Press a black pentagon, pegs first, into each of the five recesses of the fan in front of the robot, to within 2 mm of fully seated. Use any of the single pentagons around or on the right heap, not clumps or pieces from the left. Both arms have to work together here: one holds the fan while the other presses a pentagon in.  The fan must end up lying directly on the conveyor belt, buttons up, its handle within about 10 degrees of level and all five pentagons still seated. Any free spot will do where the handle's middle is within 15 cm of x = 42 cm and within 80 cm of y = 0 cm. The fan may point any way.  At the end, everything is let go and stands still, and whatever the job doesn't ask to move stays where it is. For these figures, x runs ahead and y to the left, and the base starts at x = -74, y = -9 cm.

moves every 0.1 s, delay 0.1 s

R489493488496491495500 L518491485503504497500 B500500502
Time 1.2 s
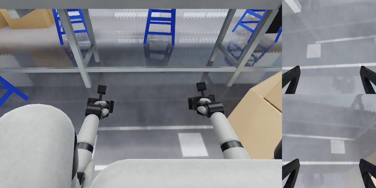C546 R585654386513563577598480500089e575604267 L444658381487566574598519500089e457604264

R481485476493483489500 L536484469505508494500
R478483470491479486500 L546487456504511493500
R483487467490479485500 L544494451502511493500
R482486468490479485500 L544492453502511493500
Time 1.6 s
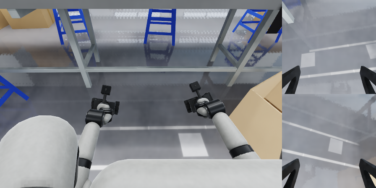C546 R575647377504568573591468525089e585602261 L458648372499559581599514492089e455608250

R482484470491479485500 L545487457503511493500
R483482472491479485500 L546486457504511492500
R484479474492479485500 L546487456504511492500
R484479474492479485500 L546487456503511493500
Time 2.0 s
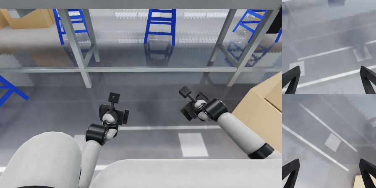C546 R564642364496577563572458555089e600592260 L475640356515552584597506478089e454608233

R483480474492480485500 L545486457504511493500
R484478475492480485500 L527493473502507495500
R484476477493480486500 L509503488499503499500
R485475478493480486500 L501505497e492497502
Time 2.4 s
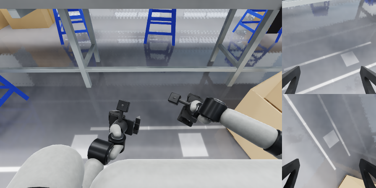C546 R553635350494586551542456579089e609576267 L489634344529545585595500468089e453606221

R484475478493480485500 L501504498e491497503
R486476483495482487500 L500504498
R488477489496485489500 L501503499
R493483494497490492500e494466518 L501503499
